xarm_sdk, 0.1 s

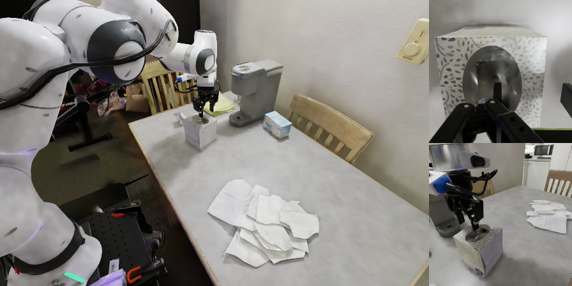R 628 304 147, -2 0 -100, 98 21 -2, 64. Camera 217 -400 686, 41 62 -67, 84 -54 0
arm.set_servo_cartesian([628.3, 303.6, 146.8, -179.1, -0.1, 101.9])
arm.set_gripper_position(617)

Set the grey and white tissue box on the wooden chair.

arm.set_servo_cartesian([631.0, 303.5, 131.2, -179.8, 0.2, 102.4])
arm.set_gripper_position(618)
